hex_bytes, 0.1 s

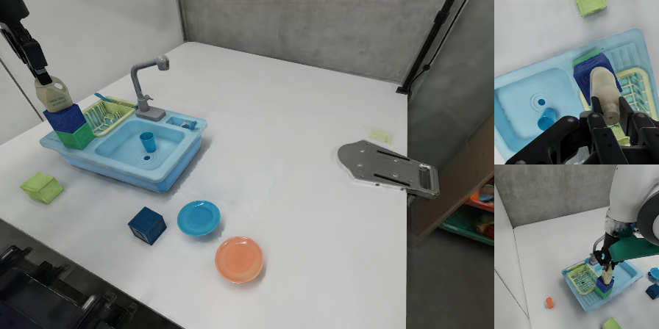R -442 258 511, -1 100 -1, -76 0 64, 22. Camera 543, 1 72 70, 100 -2 0

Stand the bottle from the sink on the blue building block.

800800800800800800EDF
